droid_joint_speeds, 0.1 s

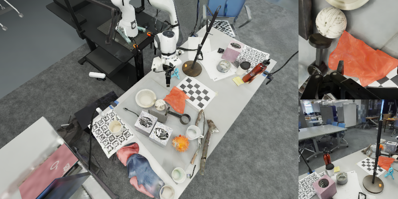R joints -1 32 -20 -117 16 166 -64, 627 -263 150, 28 -20 -94, -51 80 -32, 87. Camera 896 -793 1028, -29 35 -89, 76 64 0

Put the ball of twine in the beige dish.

[-0.13, 0.23, -0.11, 0.23, -0.02, 0.02, -0.32, 0.00]
